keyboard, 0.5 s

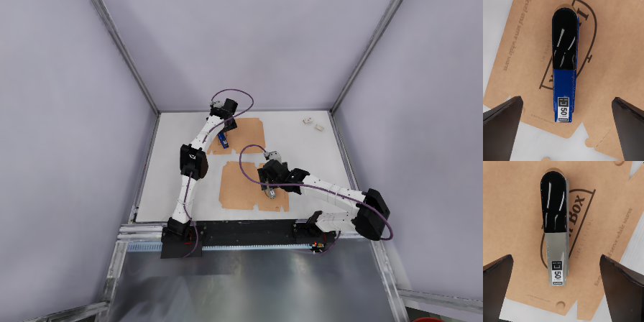R 145 850 364, -16 80 57, 96 0 27, 87. L -107 844 666, -26 80 54, 90 -1 44, 87. Camera 951, 0 87 49, 100 0 0

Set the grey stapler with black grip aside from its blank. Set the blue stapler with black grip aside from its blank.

R> x1 L> x1
